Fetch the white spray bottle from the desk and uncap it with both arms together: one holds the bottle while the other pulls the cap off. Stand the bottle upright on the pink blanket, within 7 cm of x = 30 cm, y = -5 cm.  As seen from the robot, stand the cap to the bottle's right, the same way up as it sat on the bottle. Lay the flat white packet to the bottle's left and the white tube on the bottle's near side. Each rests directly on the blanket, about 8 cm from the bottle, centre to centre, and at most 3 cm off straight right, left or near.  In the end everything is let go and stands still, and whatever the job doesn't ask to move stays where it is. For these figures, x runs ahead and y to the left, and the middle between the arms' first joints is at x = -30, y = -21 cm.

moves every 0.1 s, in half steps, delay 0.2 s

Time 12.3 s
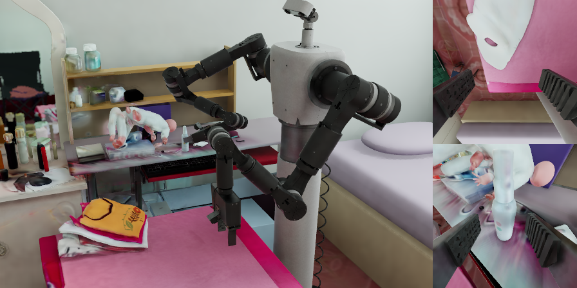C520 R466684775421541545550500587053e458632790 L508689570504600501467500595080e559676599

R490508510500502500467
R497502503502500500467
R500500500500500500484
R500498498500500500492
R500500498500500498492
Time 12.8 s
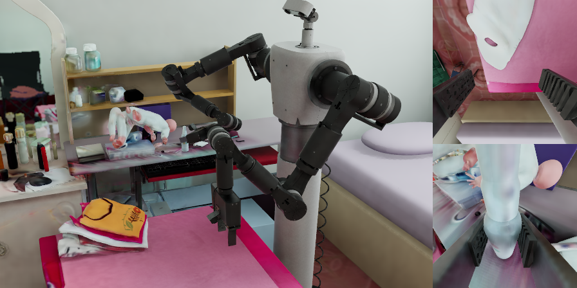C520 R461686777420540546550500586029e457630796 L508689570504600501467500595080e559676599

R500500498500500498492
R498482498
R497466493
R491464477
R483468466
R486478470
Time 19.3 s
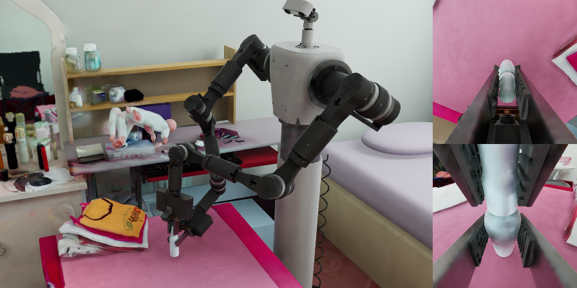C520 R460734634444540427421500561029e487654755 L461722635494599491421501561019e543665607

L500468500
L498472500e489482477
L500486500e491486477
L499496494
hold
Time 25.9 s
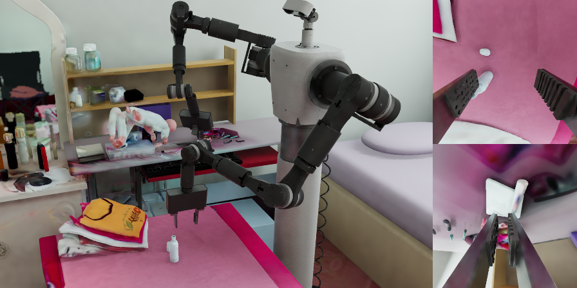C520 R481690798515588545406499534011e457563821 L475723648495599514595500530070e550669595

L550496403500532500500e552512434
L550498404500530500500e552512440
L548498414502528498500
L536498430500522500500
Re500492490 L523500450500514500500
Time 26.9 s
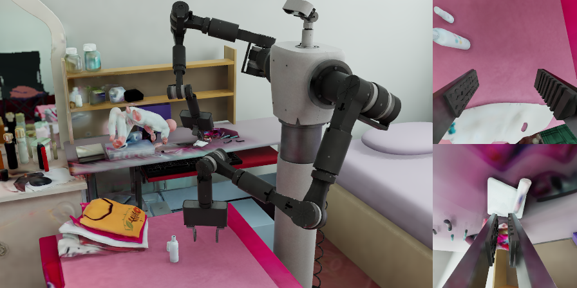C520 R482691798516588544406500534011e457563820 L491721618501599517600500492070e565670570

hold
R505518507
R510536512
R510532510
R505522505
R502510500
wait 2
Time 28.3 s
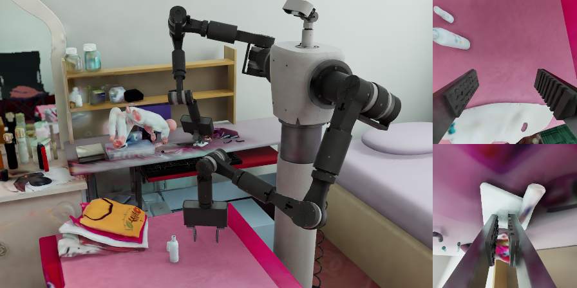C520 R482697799516588544406500535011e455567819 L491721618501599517600500492070e565670570

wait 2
R500502500
R496502489
R492502480
R488502473
R487502466
R485502464
R485502464
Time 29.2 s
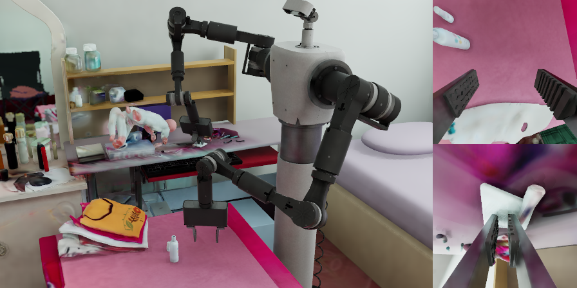C520 R481697795517587545406500535011e454568816 L491721618501599517600500492070e565670570

R485502464
R485502466
R485502464
R485502464
R485502464
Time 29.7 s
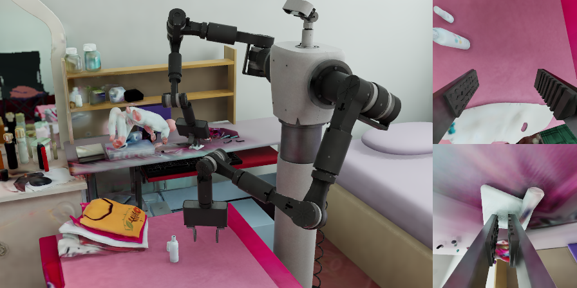C520 R477697787517587545406500535011e453570810 L491721618501599517600500492070e565670570

R487502466
R487502466e495520485
R485502464e495522485
R487502464
R487502464
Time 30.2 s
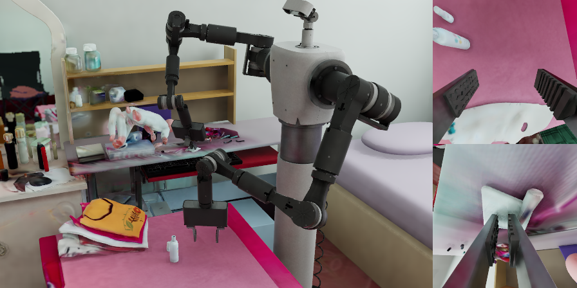C520 R473697779517588545406500535011e453572805 L491721618501599517600500492070e565670570

R487502464
R485502466
R485502466
R487502464
R489504467
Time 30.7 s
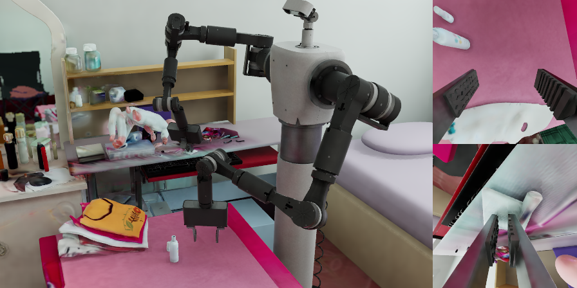C520 R469697770517588545406500535011e452575800 L491721618501599517600500492070e565670570

R488502469e497520485
R490482481491500504517e499496522
R493466494482502508517
R490468508464508515500
R479474510446512523500
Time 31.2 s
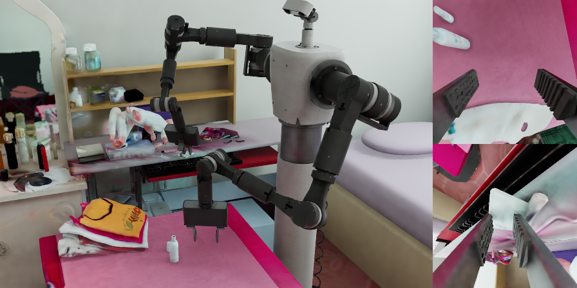C520 R467696764515590541406500535025e453576801 L491721618501599517600500492070e565670570

R480478516455512519500
R484484515466510513500e525494618
R490496508480506508500e517506573
R499502506489504504500
hold
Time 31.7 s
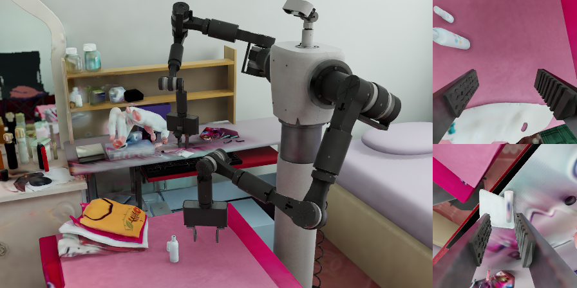C520 R462691766501600503410499543028e458567830 L491721618501599517600500492070e565670570

hold
hold
hold
R488510489
R478520479
R484528480500498500500
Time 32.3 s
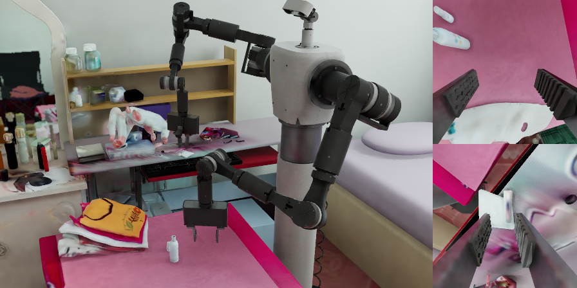C520 R462692765500600501410500543028e458568833 L491721618501599517600500492070e565670570

R490532488
R497526495
R500520500
R500512500
R500506500
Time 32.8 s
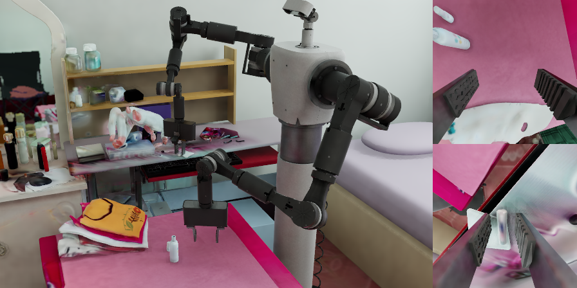C520 R459698762500600500410499543028e456572829 L491721618501599517600500492070e565670570

R500502500500500500479
R500500498500500500479
R500500500500500500491
R500500500
hold
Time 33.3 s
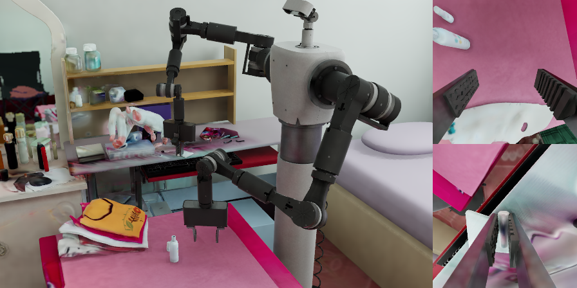C520 R459699762500600501410499543011e456573829 L491721618501599517600500492070e565670570

hold
R500482498
R500466498
R502466498
R499466496
R499480496
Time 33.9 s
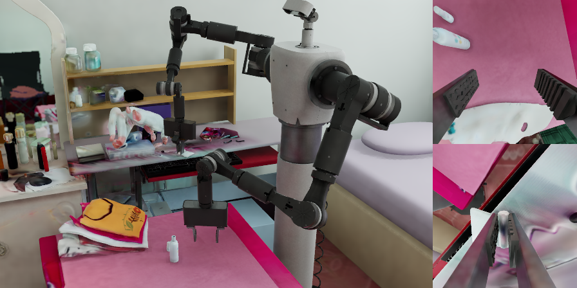C520 R460695762500600501410500543011e456571829 L491721618501599517600500492070e565670570

R498494498
hold
hold
R512496466495490503490
R523494433491480504490
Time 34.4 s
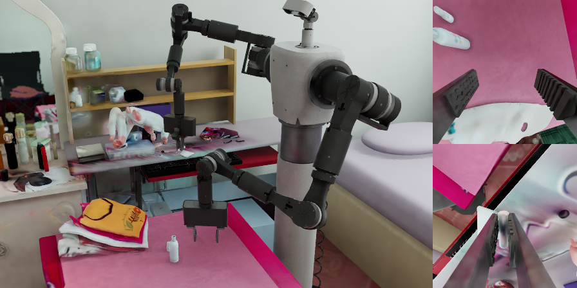C520 R459692761500600501410500543011e457569828 L491721618501599517600500492070e565670570

R532496411490474506490
R533500397490472508490
R534508393490472506490e481540428
R532516392490474506490e483554431
R534526393489476506490
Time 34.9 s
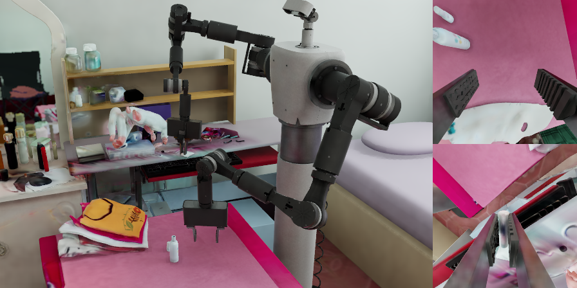C520 R466691738494599491402496521011e454571814 L491721618501599517600500492070e565670570

R531532394490478506490
R527540397492480507490
R524546399494480507490e499572422
R522550402494480507490e502584427
R526556401493482505490
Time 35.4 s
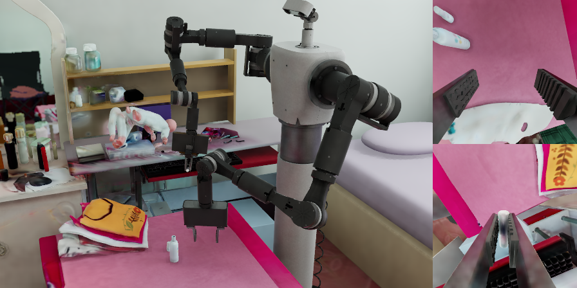C520 R471700710489598481401489502011e452584793 L491721618501599517600500492070e565670570

R523558403492484507490
R522556402494484507490
R521556404494482507490e524582436
R521556404494484507490e529590443
R525558405495486503490
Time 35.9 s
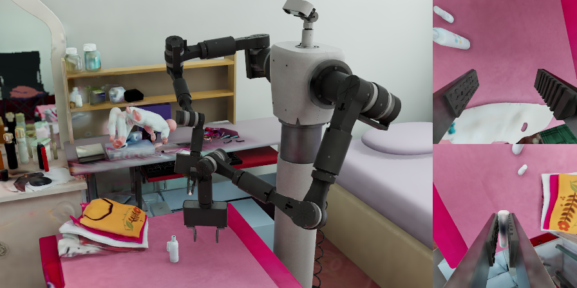C520 R474713686486596474402482488011e456601775 L491721618501599517600500492070e565670570

R523556403493484505490
R523556403492484507490
R523556405494484507490e554590448
R522564411495486505490e563600455
R524578419496492499490
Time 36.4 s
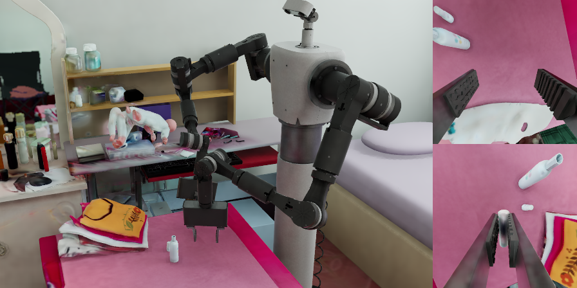C520 R477727660484593466407474473010e466620759 L491721618501599517600500492070e565670570

R519580434
R516578446500498500490
R512556466e560562476
R513536480e543550493
R512516490499502496520
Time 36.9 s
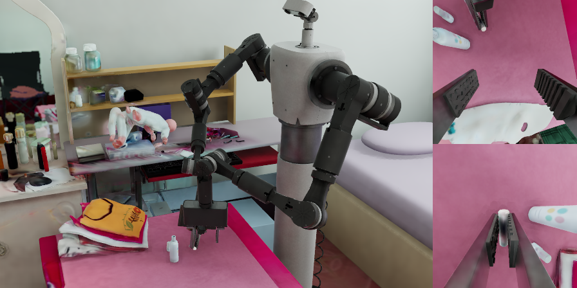C520 R480746642483591463411470466010e483639747 L491721618501599517600500492070e565670570

R504504499498502498520
R500500500500500500510
hold
hold
hold
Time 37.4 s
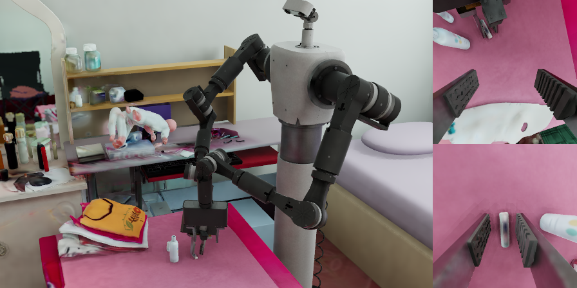C520 R481750641485592463410472468029e486644747 L491721618501599517600500492070e565670570

hold
R504476511
R507450524
R499442553514488501500
R493442580527480500500e454478543
R484448591533478501500e463484539
R485458597535476498500
R485460597537474500500
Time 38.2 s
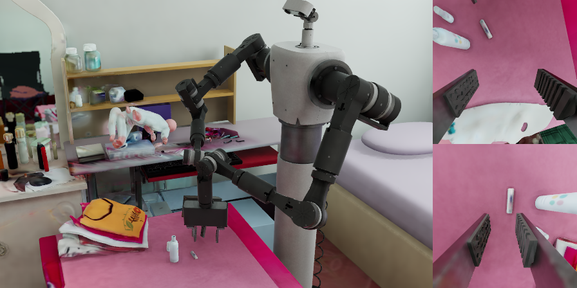C520 R482736658489597479415480452029e477638753 L491721618501599517600500492070e565670570

R483460597536474502500
R485460595539472500500e488486510
R483460597541472501500e492496507
R492462594542472497500
R489462596543468499500
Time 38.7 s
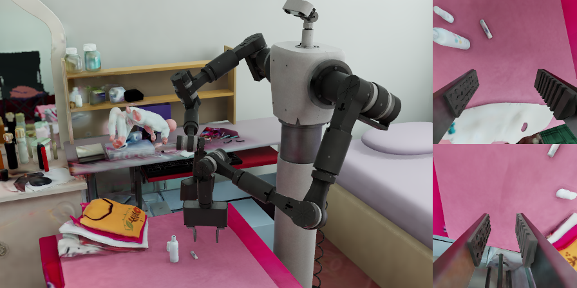C520 R479725685491599514431504428029e471631756 L491721618501599517600500492070e565670570

R485462595547468500500
R486462591551466501500e512502482
R489464586551464501500e518514482
R498470582550466497500
R493472576549464499500
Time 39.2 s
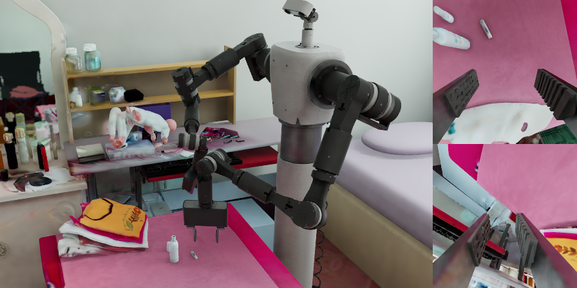C520 R475714712481582554457542420029e472629753 L491721618501599517600500492070e565670570

R492472574549464501500
R493474568551464501500e521528490
R492476564551462499500e521538496
R501482562550466497500
R497478561551464499500
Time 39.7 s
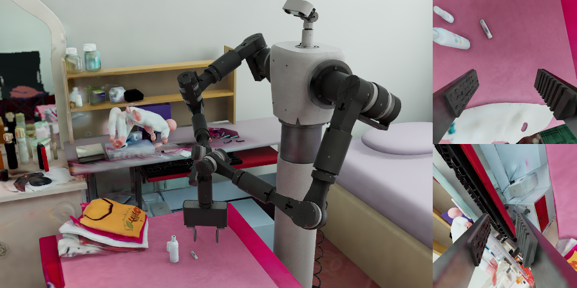C520 R473707731461552576480575437029e476632749 L491721618501599517600500492070e565670570

R494480554551462501500
R495480550551464501500e514540511
R496482546549466499500e510542519
R502498527525482497500e505514505 Le500500500
R501502506e502492490 Le500500500
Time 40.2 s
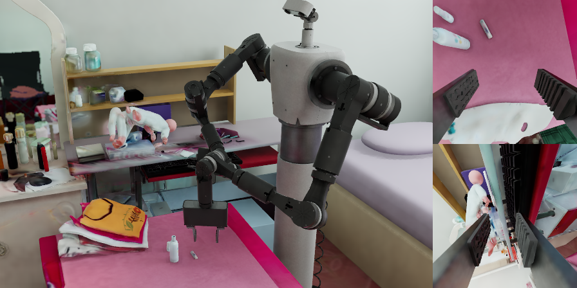C520 R471700747433512573498598482029e480639749 L491721618501599517600500492070e565670570

R497492516520486500500
R497492516518486500500e503500495 Le500500500
R499496512512490501500
R498496508510494500500e504496493 Le500500500
R498496510512492501500
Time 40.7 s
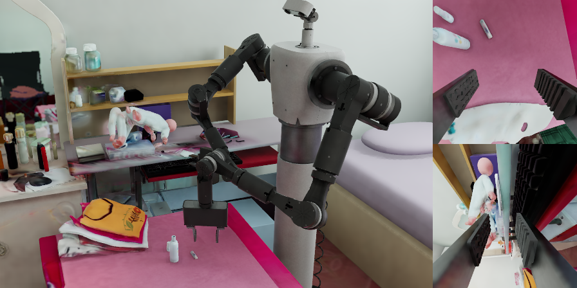C520 R471699751427504568499600494029e481640749 L491721618501599517600500492070e565670570

R499496504508492500500
hold
hold
hold
hold
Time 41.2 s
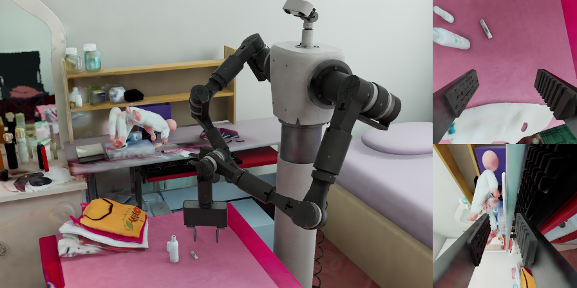C520 R471698752424499564499600500029e481640748 L491721618501599517600500492070e565670570

R486500515
R473500529
R474498527
R479498520e482510533
R489500512500500502470e491514525
R500504508500502500470
R500500500500500500488
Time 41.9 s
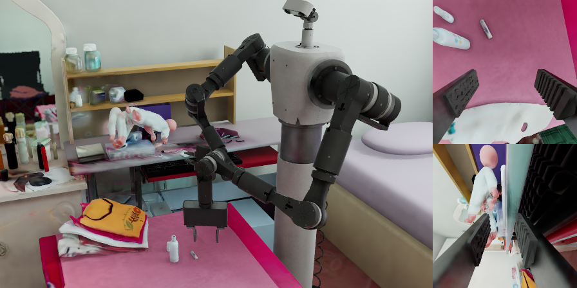C520 R466698757423499564499600500021e477640753 L491721618501599517600500492070e565670570

hold
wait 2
R498490500498496498500
R494482499497492495500
R493482496495492495500
R491482496495492495500
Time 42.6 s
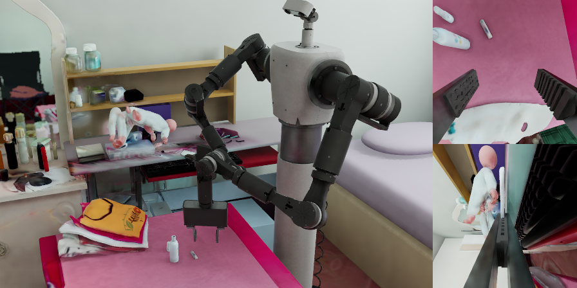C520 R466698757422501562501600499000e476640754 L491721618501599517600500492070e565670570

R494488499
R498496500e496502509
Re498508508
hold
hold
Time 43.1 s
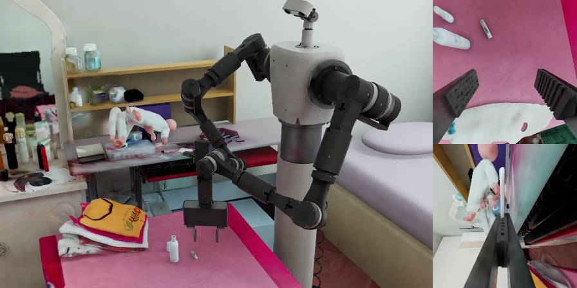C520 R464694756419504559503600496000e474636755 L491721618501599517600500492070e565670570

hold
R505498466500482500500
R511498433500464498500
R515502405498452498500
R518506391498444498500e531504464
R520514390500444500500e528516477
